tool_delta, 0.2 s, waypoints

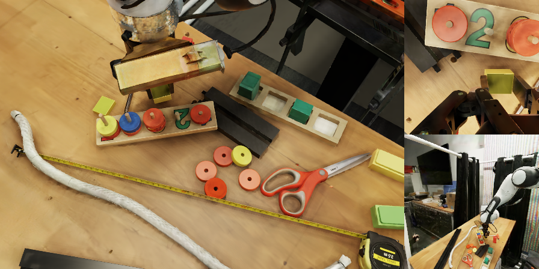R -76 512 357, 0 100 1, -95 1 -30, 31. Camera 555, 0 89 46, 100 0 0

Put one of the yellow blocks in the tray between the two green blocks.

R516444438499500478469
